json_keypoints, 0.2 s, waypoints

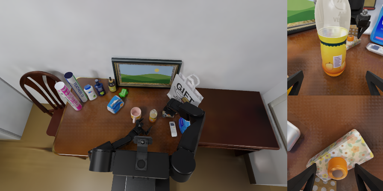R 494 -225 39, -1 -2 -100, 65 76 -2, 61. L 371 -23 79, 75 -64 -18, -65 -76 0, 99. Camera -87 -4 1350, 50 2 -87, 6 -100 1
{"right": {"points": [495.4, -222.3, 158.5, 467.6, -255.5, 39.4, 520.6, -193.8, 37.6]}, "left": {"points": [281.9, 53.9, 99.6, 332.5, -68.3, 78.4, 410.3, 21.9, 78.9]}}

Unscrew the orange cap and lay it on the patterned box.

{"right": {"points": [496.5, -221.4, 195.2, 469.4, -253.6, 75.6, 522.6, -191.2, 74.8]}, "left": {"points": [282.0, 53.9, 99.7, 332.5, -68.5, 78.4, 410.6, 22.1, 79.0]}}
